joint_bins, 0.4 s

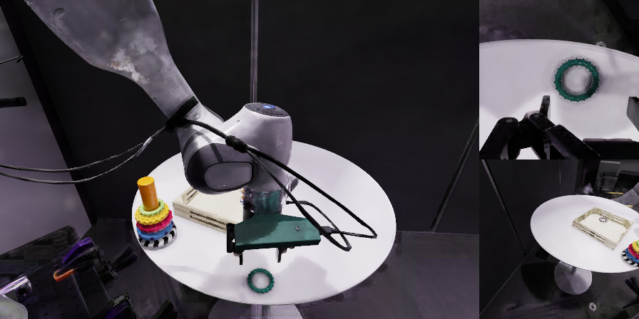R joints -33 21 4 -131 -2 151 -77, 465 -254 75, 0 0 -100, -77 64 0, 79. Camera 185 -486 528, 61 63 -48, 72 -69 -1

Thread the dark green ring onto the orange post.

128 127 128 127 129 128 128 232
